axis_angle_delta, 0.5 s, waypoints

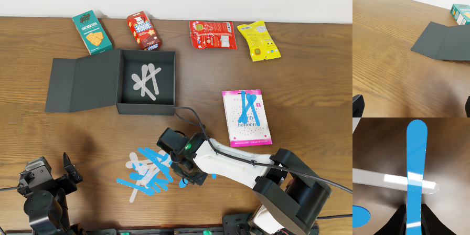R 170 -74 14, -4 -3 -100, -61 -79 5, 13. L 211 304 135, 89 25 -39, 30 -95 8, 90. Camera 31 45 924, 33 -10 -94, -11 -99 7

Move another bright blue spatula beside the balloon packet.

right position: 1.0 0.8 7.9; rotation: 0.67 -0.75 -0.01 2.1; gripper: 0.0
left position: 0.0 0.0 0.0
